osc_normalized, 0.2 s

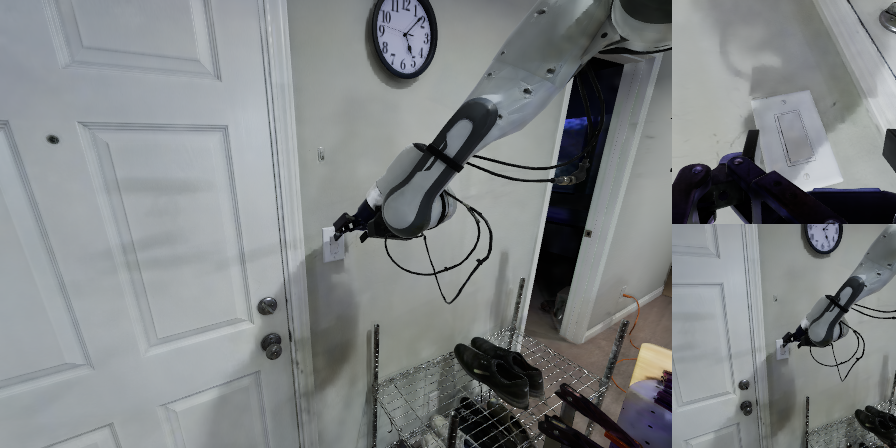R 704 120 228, 68 9 -73, 13 96 24, 88. Camera 144 555 470, 79 -55 -26, -58 -81 -3

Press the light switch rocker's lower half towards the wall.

[0.000, 0.003, 0.002, 0.000, 0.000, 0.000, -1.00]
